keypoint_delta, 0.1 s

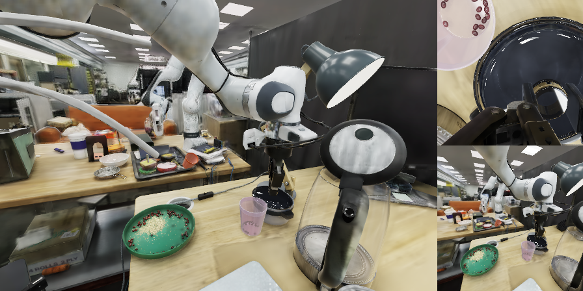R 175 293 491, -1 100 -1, 16 1 99, 29. Camera 384, 1 30 95, 100 -3 0

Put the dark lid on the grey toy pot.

R501500502507500531497499473
